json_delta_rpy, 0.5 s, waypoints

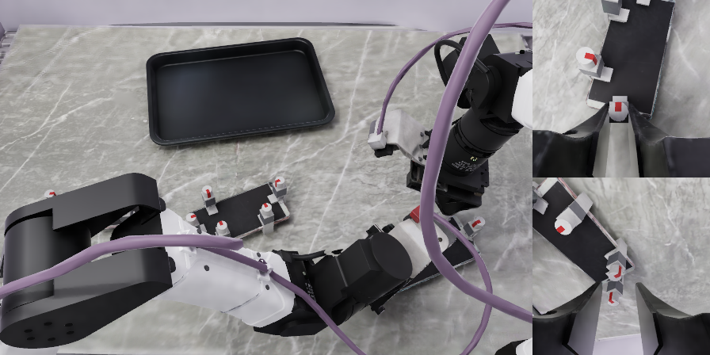R 270 -258 103, 7 21 -98, 98 -21 3, 37. L 188 -178 45, 57 -66 -49, -79 -60 -12, 16. Camera -116 2 711, 57 0 -82, 0 -100 0

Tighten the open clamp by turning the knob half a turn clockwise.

{"right": {"position": {"x": -5.0, "y": -5.1, "z": -24.7}, "rotation": {"roll": 0.2, "pitch": -3.2, "yaw": 0.0}}, "left": {"rotation": {"roll": -0.1, "pitch": 0.1, "yaw": 0.1}, "grip": 0.00}}
